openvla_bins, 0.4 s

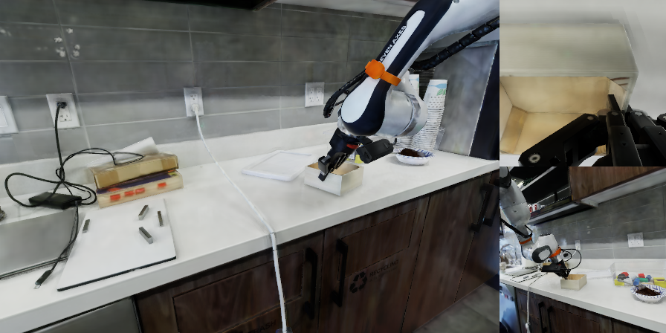R 226 30 764, -26 74 62, -77 22 -60, 5. Camera 327, -3 -95 -32

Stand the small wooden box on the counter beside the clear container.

128 127 128 128 128 128 0
